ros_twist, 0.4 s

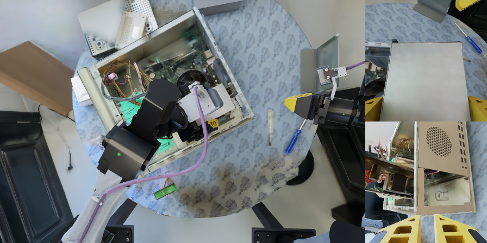R 456 -254 216, 24 87 -43, 25 -49 -84, 9. L 437 -36 269, 27 -69 -67, -87 -47 13, 69. Camera 397 -10 857, 1 5 -100, 0 -100 -5

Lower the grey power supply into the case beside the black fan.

right_twist: {linear: {x: 0.000, y: 0.000, z: -0.001}, angular: {x: 0.00, y: 0.01, z: 0.00}}
right_gripper: {position: 0.009}
left_twist: {linear: {x: 0.002, y: -0.006, z: -0.022}, angular: {x: 0.00, y: -0.01, z: 0.00}}
left_gripper: {position: 0.028}
